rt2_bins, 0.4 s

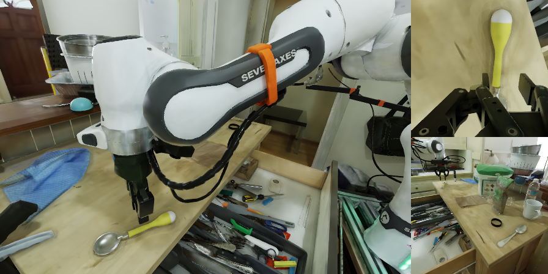R 674 264 70, -1 0 -100, -75 66 0, 43. Camera 465 538 423, 22 -87 -45, -96 -27 6

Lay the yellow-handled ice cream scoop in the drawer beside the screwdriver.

0 130 129 111 128 128 126 134
